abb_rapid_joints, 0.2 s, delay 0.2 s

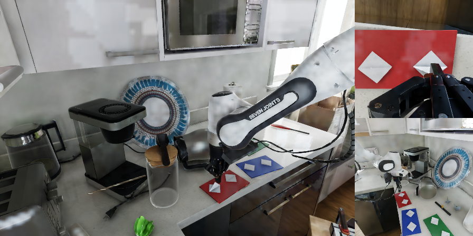R joints -6 -4 -2 -137 0 134 15, 482 -68 60, -1 0 -100, 40 92 0, 0. Camera 281 533 576, 49 -78 -38, -85 -52 -3
MoveAbsJ [-5.8,-4.1,-2.2,-136.9,0.0,134.0,15.2], vmax, fine, tool0;
g_MoveTo 0.0;

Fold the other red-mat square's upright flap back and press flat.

MoveAbsJ [-6.2,0.8,-2.3,-133.6,0.3,135.7,14.8], vmax, fine, tool0;
